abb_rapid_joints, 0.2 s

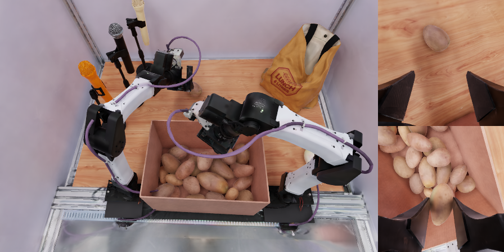R joints 71 86 102 -83 4 11, 97 -38 280, 21 36 -91, 87 -50 0, 40. L joints -23 100 79 -22 6 -11, 427 104 166, 64 -37 -67, -32 -92 21, 91. Camera -200 15 947, 48 6 -88, 3 -100 -5
T_ROB_R: MoveAbsJ [71.5,85.6,102.4,-83.3,4.0,10.9], vmax, fine, tool0;
T_ROB_R: g_MoveTo 40.5;
T_ROB_L: MoveAbsJ [-22.9,99.6,78.7,-21.5,5.7,-11.0], vmax, fine, tool0;
T_ROB_L: g_MoveTo 90.9;

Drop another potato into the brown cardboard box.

T_ROB_R: MoveAbsJ [74.7,82.8,89.1,-77.3,4.5,11.8], vmax, fine, tool0;
T_ROB_R: g_MoveTo 0.0;
T_ROB_L: MoveAbsJ [-22.1,105.3,78.5,-10.2,3.9,-14.5], vmax, fine, tool0;
